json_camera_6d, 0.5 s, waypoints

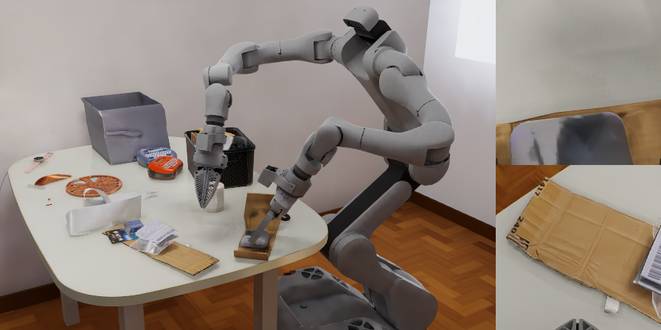R -134 117 1760, -13 98 -14, -96 -9 25, 0. L 33 202 1779, -49 74 46, 33 -34 88, 102. Camera 841, 0 -94 -34
{"right": {"position": [-0.134, 0.117, 1.760], "rotation": [-0.231, -0.171, -0.958, -0.964, -0.093, 0.249], "gripper": 0.000}, "left": {"position": [0.033, 0.202, 1.779], "rotation": [-0.810, -0.581, 0.078, 0.326, -0.336, 0.883], "gripper": 0.102}}

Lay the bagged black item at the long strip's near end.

{"right": {"position": [-0.134, 0.117, 1.760], "rotation": [-0.230, -0.171, -0.958, -0.964, -0.093, 0.248], "gripper": 0.000}, "left": {"position": [0.012, 0.220, 1.790], "rotation": [-0.814, -0.578, 0.065, 0.304, -0.328, 0.894], "gripper": 0.104}}
